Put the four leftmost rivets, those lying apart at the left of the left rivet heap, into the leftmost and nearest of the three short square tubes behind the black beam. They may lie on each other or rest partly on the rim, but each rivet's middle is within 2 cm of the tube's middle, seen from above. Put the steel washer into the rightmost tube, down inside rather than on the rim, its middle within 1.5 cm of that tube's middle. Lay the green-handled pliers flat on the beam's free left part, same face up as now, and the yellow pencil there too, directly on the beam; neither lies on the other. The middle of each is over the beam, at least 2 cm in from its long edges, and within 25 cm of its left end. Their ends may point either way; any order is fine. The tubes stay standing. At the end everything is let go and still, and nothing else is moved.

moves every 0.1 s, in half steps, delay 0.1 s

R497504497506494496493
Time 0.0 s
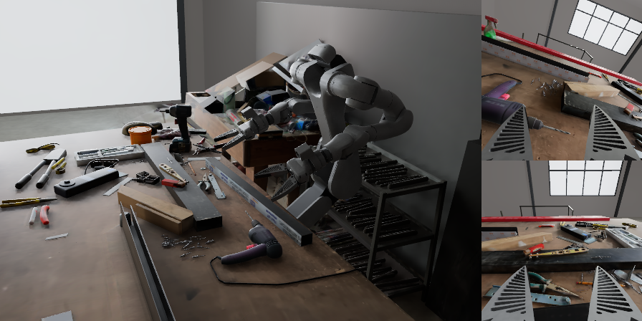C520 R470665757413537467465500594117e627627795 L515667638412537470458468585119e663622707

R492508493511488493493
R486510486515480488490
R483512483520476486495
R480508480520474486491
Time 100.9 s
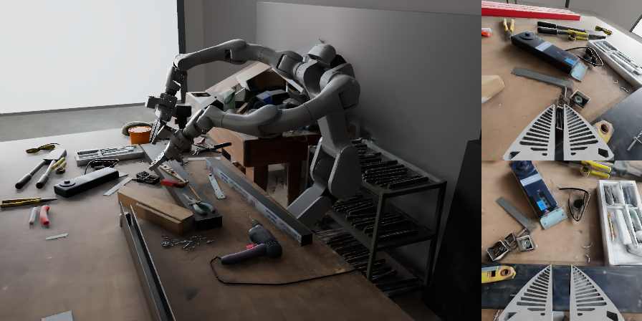C520 R389674792464592484458500591030e494579824 L398683730430569519508481598013e521606661

L532488435498496495500
L533494433498494495500e524528440
L535500432498494495500e526530446
L538508435496494492500
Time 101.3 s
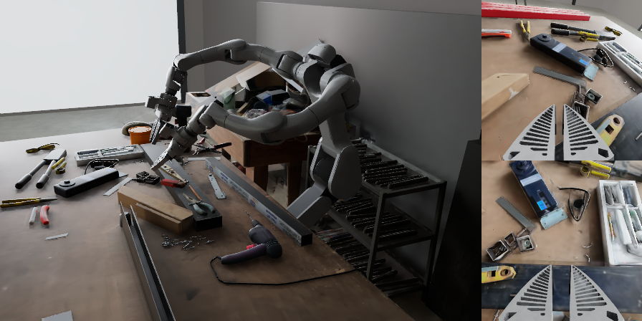C520 R389674792464592484458500591030e494579824 L403681719431571516504482598013e524608650

L537506433496494492500
L533504431498494495500
L533506433498494495500
L535508434498494495500
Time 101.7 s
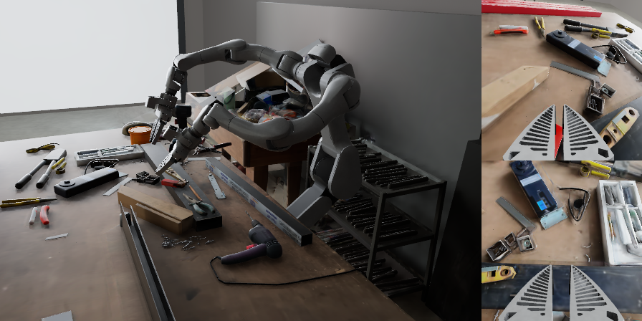C520 R389674792464592484458500591030e494579824 L409681705434574511498483599013e529611641

L535506432498496495500
L535508432498496495500
L535506432496494494510
L535506434496494494510
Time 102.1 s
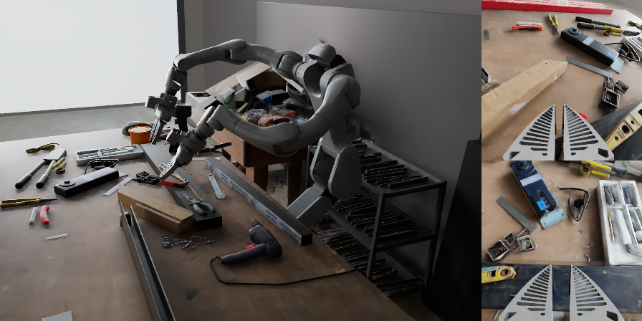C520 R389674792464592484458500591030e494579824 L416681692436576508494485599017e535613632

L534506436498494495506
L535506432498494495500
L535506432498494493500e528464453
L528500427498494495500
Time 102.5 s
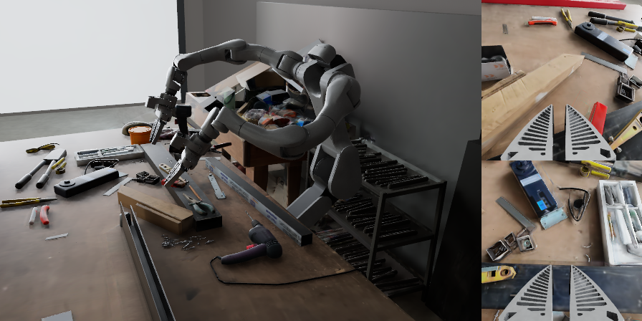C520 R389674792464592484458500591030e494579824 L424683678440580504488487598021e541610624

L522488423496492499500
L530494430497494497500
L528494429497494497500
L528496427497494497500
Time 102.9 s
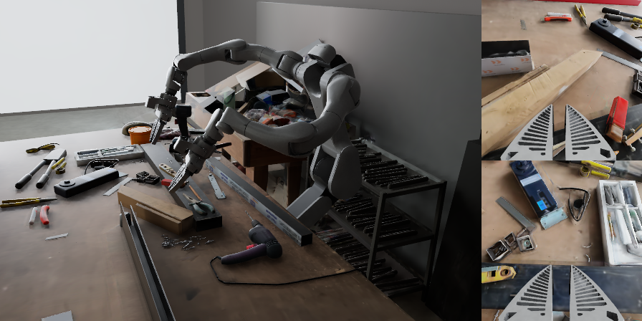C520 R389674792464592484458500591030e494579824 L429683666441581500484488598021e546605617

L531500431498494495500e529460468
L533500433498494495500e528454470
L522486427496492499500
L526490429497492497500
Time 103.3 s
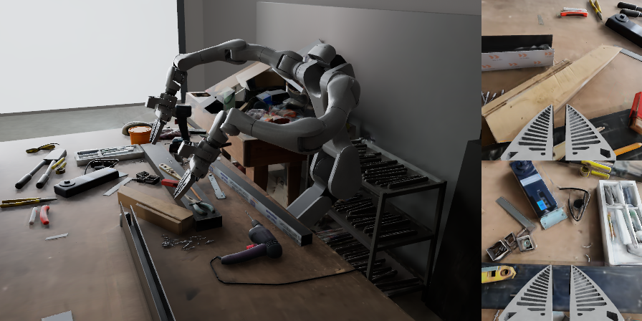C520 R389674792464592484458500591030e494579824 L435683653444583496479490597021e552599611

L530498434498494495500
L531498432498494495500e532464477
L533498433498494495500e532460477
L526486429498494499500
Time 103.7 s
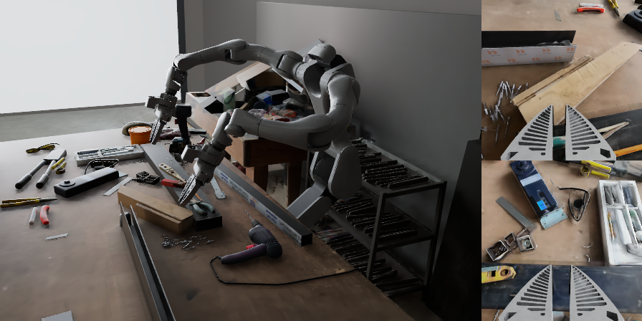C520 R389674792464592484458500591030e494579824 L443684639448585492474493596021e559595607

L524492432499494497500
L533502433498494495500
L530500434498494495500
L529504436499494496500e527474489
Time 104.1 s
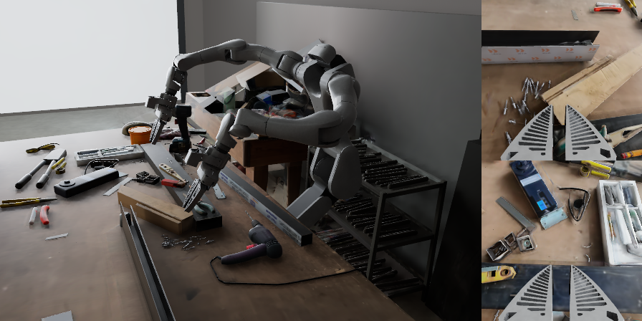C520 R389674792464592484458500591030e494579824 L448684626451586489470495595021e565591604

L530508434499494496500e525474490
L527504431499492497500
L528512434497494497500
L531520439498494495500
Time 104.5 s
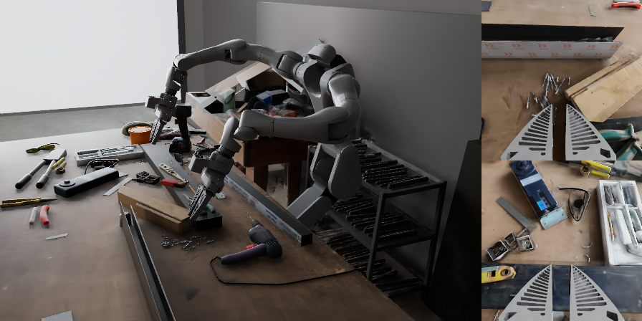C520 R389674792464592484458500591030e494579824 L454686613453587486465497594021e569588602

L528522446498494495500
L521520459
L519518471499498496500
L518518475
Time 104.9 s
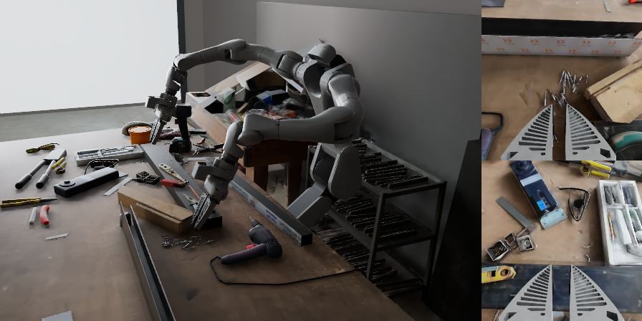C520 R389674792464592484458500591030e494579824 L458689605456588483462499593021e572587602

L512514479
L511512481499498497500
L512512485e498488499
L509510488e498488499
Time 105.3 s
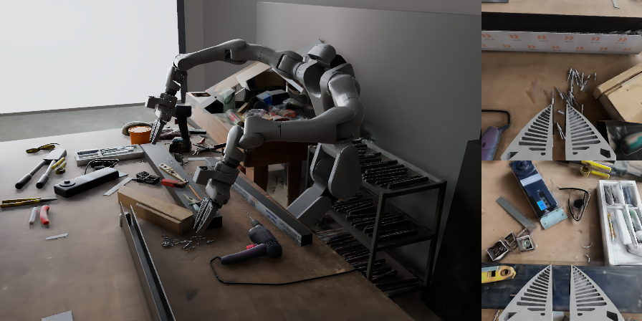C520 R389674792464592484458500591030e494579824 L462694601459590483461500592021e573587602

L494490487
L498496489
L503500486500498500500
L502502488
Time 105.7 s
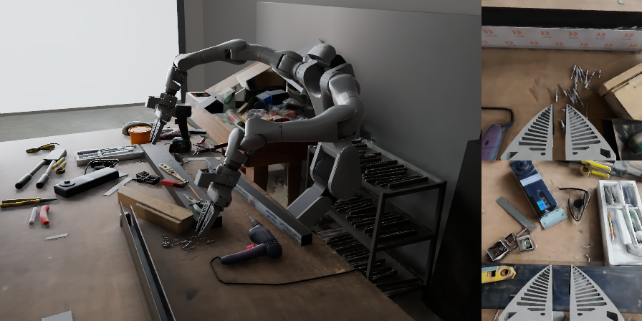C520 R389674792464592484458500591030e494579824 L461693599458589482461500592021e573586601

L502502494
hold
hold
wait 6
L488508493498500499495
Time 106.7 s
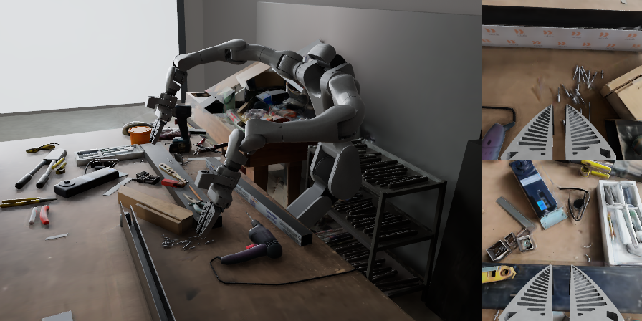C520 R389674792464592484458500591030e494579824 L462693599458589483460500592021e572586602

L475516487498502499495
L469520491
L469520493
L467522492502502501500
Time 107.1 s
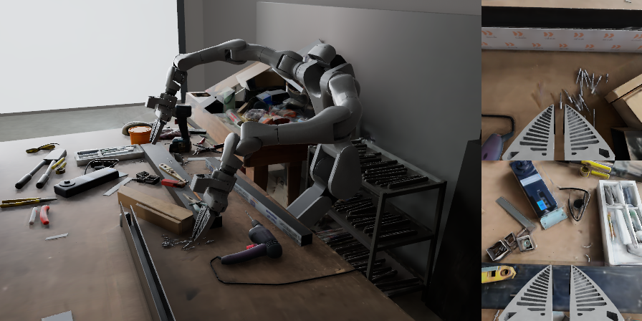C520 R389674792464592484458500591030e494579824 L456697595458589482461500592016e567588603

L467522492
L481520495
L490518503
L499516504
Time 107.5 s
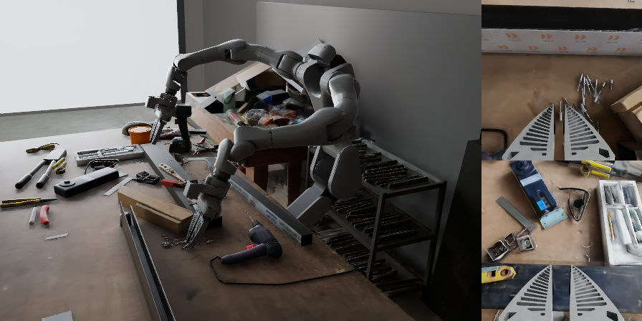C520 R389674792464592484458500591030e494579824 L453700594458589483462500592016e563589604

L499516502
L499512502
L499510502
L499508504
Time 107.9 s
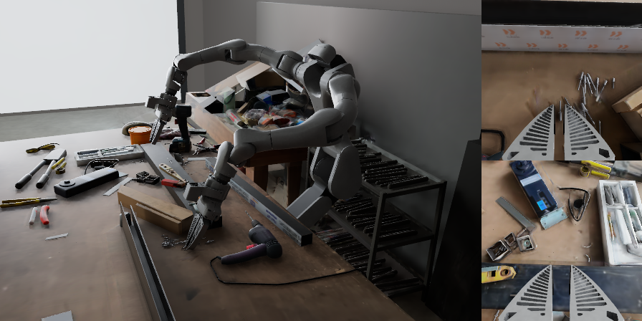C520 R389674792464592484458500591030e494579824 L453702594458589483462500592016e563590605

L499506504
L499504502500500500495
L497504501500500500495
L497504501500500500495
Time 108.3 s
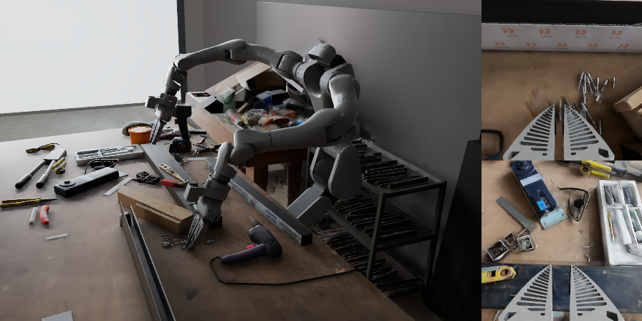C520 R389674792464592484458500591030e494579824 L452703594458589483462500592010e563590605

L499502502500500500495
L500500500500500500495
L500500500500500500495
L500500500500500500495
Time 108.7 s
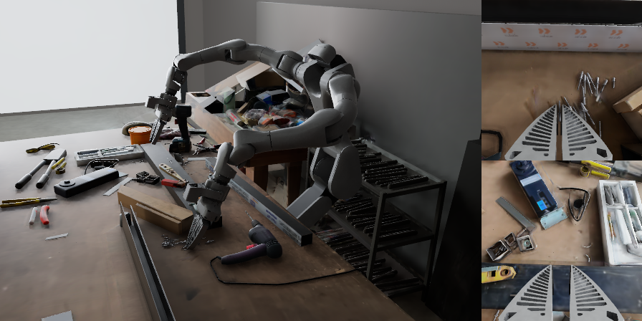C520 R389674792464592484458500591030e494579824 L452703594458589483462500592006e563590605

L500500500500500500495
L500484500500500500506
L500466500
L500436500
L498418499
L497420497
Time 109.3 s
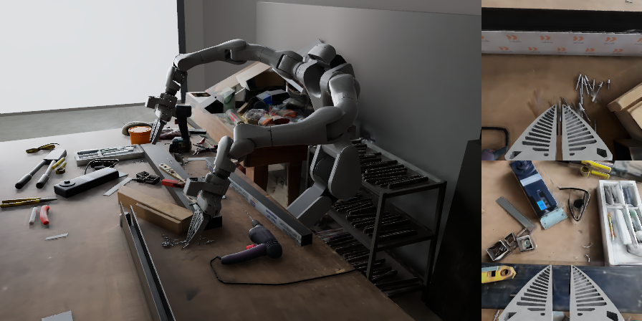C520 R389674792464592484458500591030e494579824 L453692595459589483462500592006e564586604

L497430497
L497456497
L496480499
L500494500
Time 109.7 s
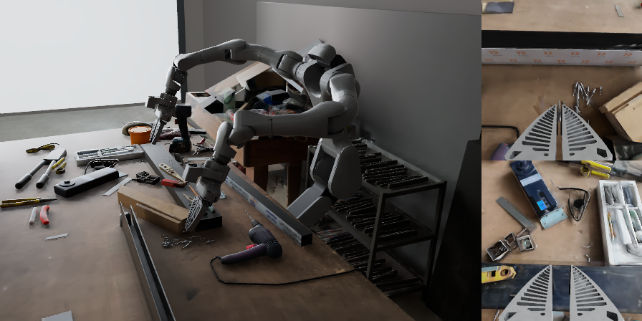C520 R389674792464592484458500591030e494579824 L452685594458589483462500592006e565583604

L500494500
L500494500
L500494500
hold
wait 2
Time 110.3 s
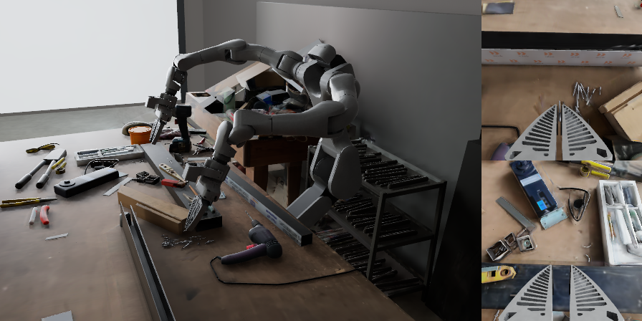C520 R389674792464592484458500591030e494579824 L452685595458589483462500593006e565583604

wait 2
L492496523499502502500
L484492545501504503500
L475490563503506503500
L470492570502506505500
L471492568502506505500
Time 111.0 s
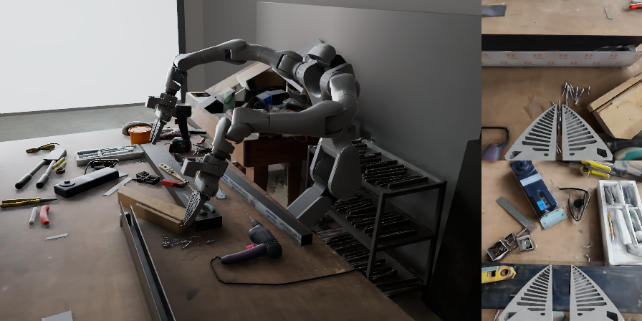C520 R389674792464592484458500591030e494579824 L448682605456588485465498594006e563583604

L473496569505506504500
L472496571505506504500
L473496569502504505500
L475498570502506505500
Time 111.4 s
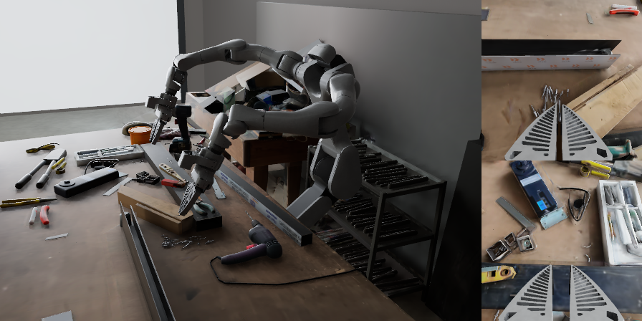C520 R389674792464592484458500591030e494579824 L443681617452587488468495595006e560584606

L473502573503506503500
L474502571503506503500
L473502573502506505500e472496513
L473504573502506505500e471494515
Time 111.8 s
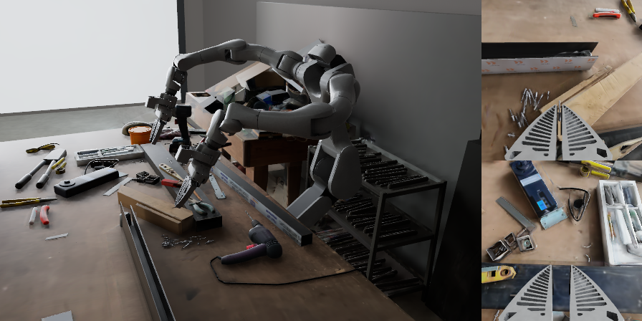C520 R389674792464592484458500591030e494579824 L439682630450586491472494596006e555585608

L468492571504506506500
L469494574504506506500
L473502575504506506500
L477506570503506503500
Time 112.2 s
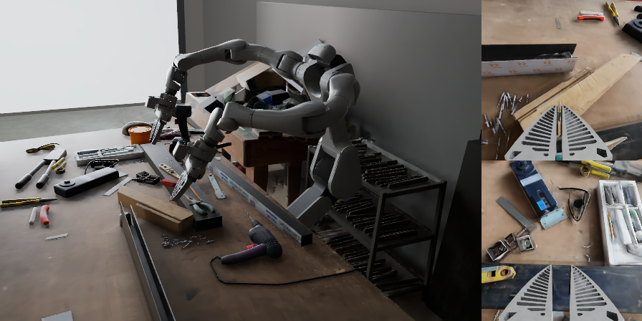C520 R389674792464592484458500591030e494579824 L433680644446584496476490597006e550585611

L476508568503506503500e466498524
L473508569502504505500e465498526
L467494569502504507500
L470496572502506505500
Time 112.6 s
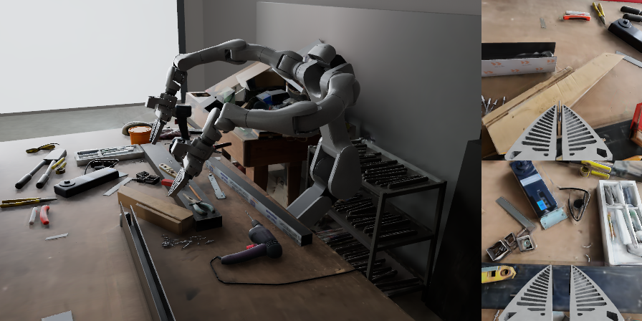C520 R389674792464592484458500591030e494579824 L428681658444583499480488597006e544586615

L471502568502506505500
L472504564502504505500
L475508570503506503500
L474508571503506503500e464496536
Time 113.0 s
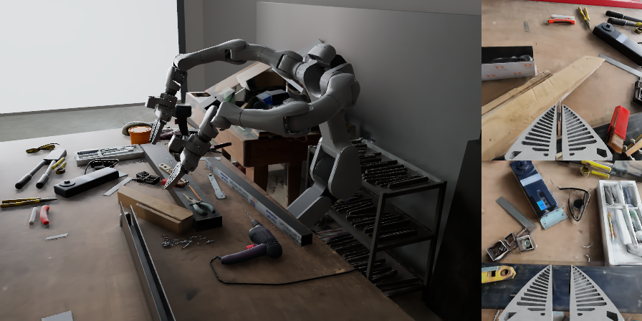C520 R389674792464592484458500591030e494579824 L423680670442581502484486598006e538587620

L475506570502506505500e466494535
L468492571504506508500
L467496573504506506500
L473502569502504505500
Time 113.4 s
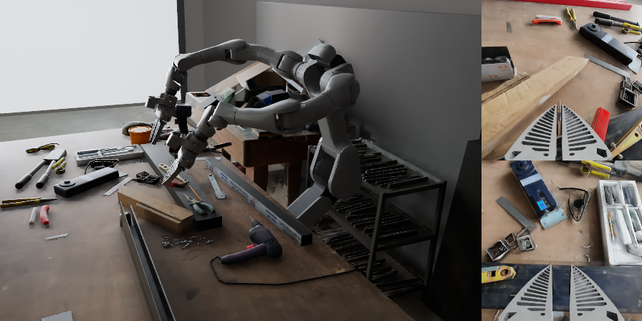C520 R389674792464592484458500591030e494579824 L418680684439579506488483598006e532587627

L474506571502506505500
L474506571502506505500
L475506570503506503500
L476506572503506503500
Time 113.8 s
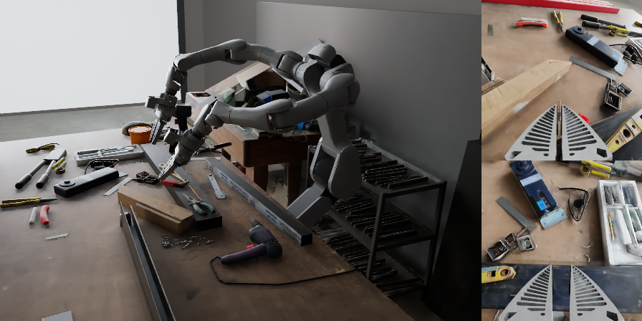C520 R389674792464592484458500591030e494579824 L412681698437577510492481598006e526589636

L473506573502506505500
L476506572502506505500
L476508572502506505500
L475508574502506505500
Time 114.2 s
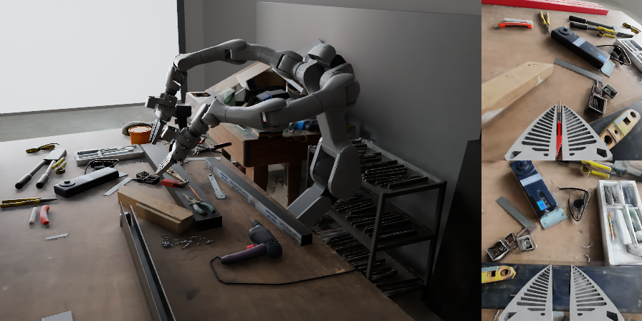C520 R389674792464592484458500591030e494579824 L407681710435575513496480598006e523590644

L476508572503506503500
L476512572503506503500
L474516571502506505500
L477518570502506505500
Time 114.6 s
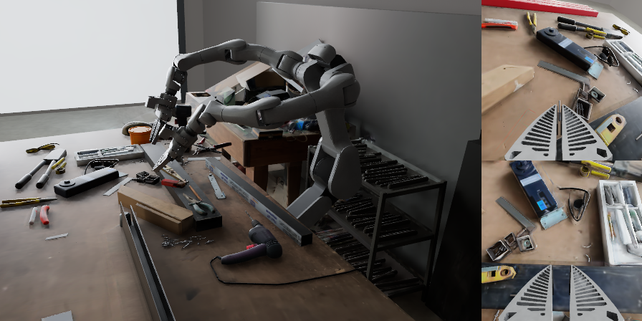C520 R389674792464592484458500591030e494579824 L402683723434573517500478598006e519591656

L477524570502506505500
L478530567502506505500
L481528559503506503500
L488518540
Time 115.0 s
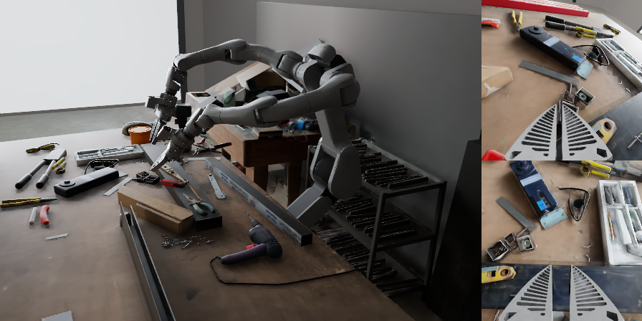C520 R389674792464592484458500591030e494579824 L397687735432571520504476597006e518593668

L494522530
L494528528501504503500
L497526526e505520534
L496520518
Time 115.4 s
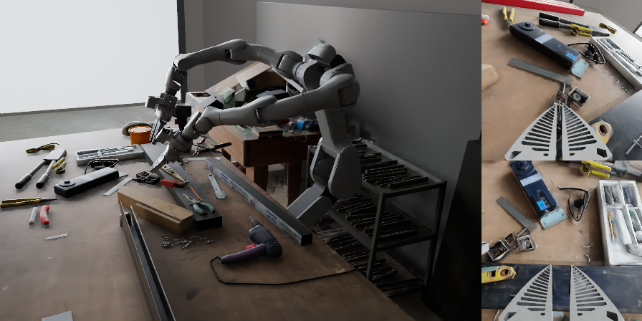C520 R389674792464592484458500591030e494579824 L395690739432570522506476597006e518595676

L503522514
L503520510
L502518505
L502516505
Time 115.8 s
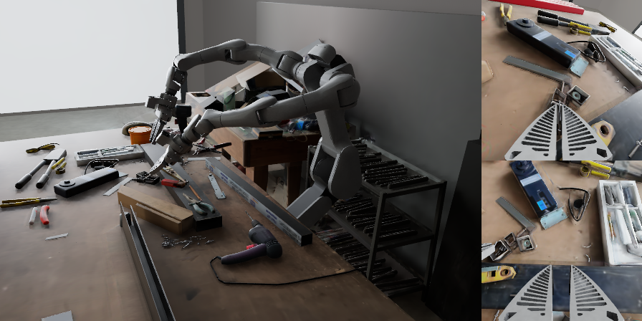C520 R389674792464592484458500591030e494579824 L395693740432570522506475597006e518597680

L501516504
L501514504
L501514504
L501508504
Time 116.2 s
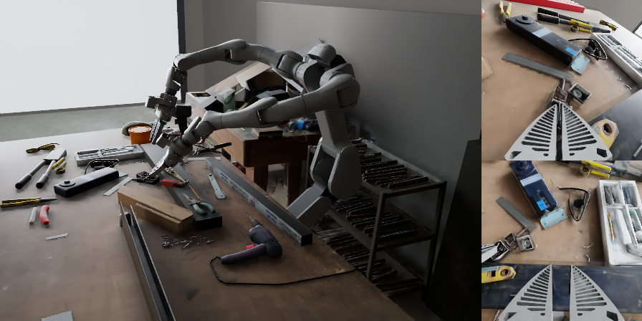C520 R389674792464592484458500591030e494579824 L395696740432570522506475597006e519597681

L501504504
L501502504
L501502504
L501502503
L499502502
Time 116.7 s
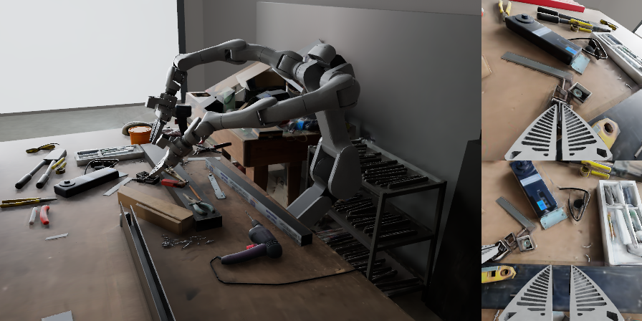C520 R389674792464592484458500591030e494579824 L395696741432570522506475597006e519598682

L500504500
hold
hold
hold
